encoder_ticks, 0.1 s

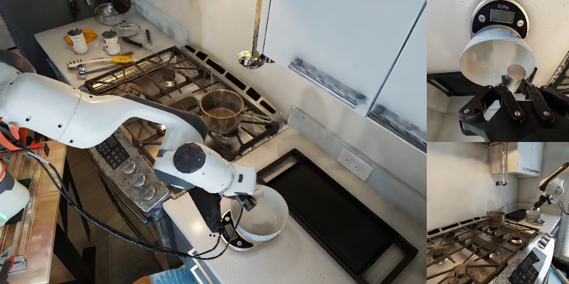R joints -38 42 23 -92 15 157 -52, 770 -225 153, 51 15 -85, -28 96 0, 31. Camera 556 -677 940, 15 65 -74, 98 -21 1
1614,2520,2313,998,2214,3836,1451,31

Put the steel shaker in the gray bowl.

1639,2631,2288,1127,2183,3804,1445,0
